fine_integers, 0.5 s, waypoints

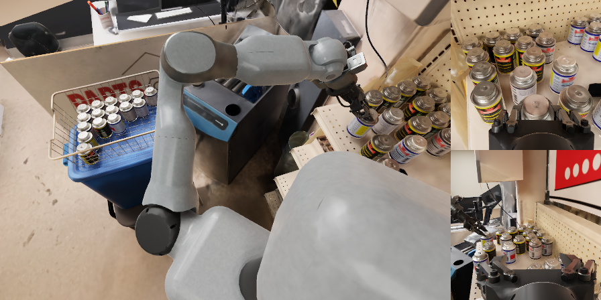R 295 -568 282, 84 48 -27, 49 -87 -1, 89. L 602 -121 115, 32 -69 -65, -91 -42 0, 45. Camera -26 53 700, 42 24 -87, 50 -87 0
29490,-56836,28152,-22026,-5772,-16750,8940,60197,-12133,11549,21089,-13417,9757,4452

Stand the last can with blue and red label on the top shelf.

29490,-56836,28152,-22026,-5772,-16750,8940,60486,-12488,9830,21076,-13449,9726,2970
